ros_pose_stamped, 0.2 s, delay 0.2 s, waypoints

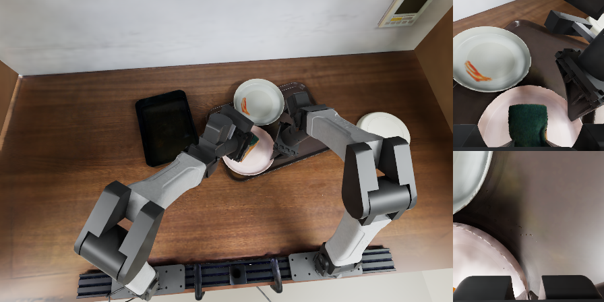R 332 -153 21, 9 26 -96, -41 -87 -27, 3. L 365 -49 70, 48 -65 -59, -74 -66 13, 37. Camera 69 21 787, 37 -3 -93, -9 -100 -1
right_pose: {position: {x: 0.3321, y: -0.1531, z: 0.0208}, orientation: {x: -0.967, y: 0.212, z: -0.015, w: 0.138}}
right_gripper: {position: 0.0032}
left_pose: {position: {x: 0.3646, y: -0.0494, z: 0.0700}, orientation: {x: 0.826, y: -0.338, z: 0.385, w: 0.235}}
left_gripper: {position: 0.0366}

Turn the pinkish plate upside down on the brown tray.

right_pose: {position: {x: 0.3324, y: -0.1550, z: 0.0195}, orientation: {x: -0.968, y: 0.212, z: -0.016, w: 0.136}}
right_gripper: {position: 0.0000}
left_pose: {position: {x: 0.4080, y: 0.0512, z: 0.1140}, orientation: {x: 0.842, y: -0.250, z: 0.428, w: 0.216}}
left_gripper: {position: 0.0328}
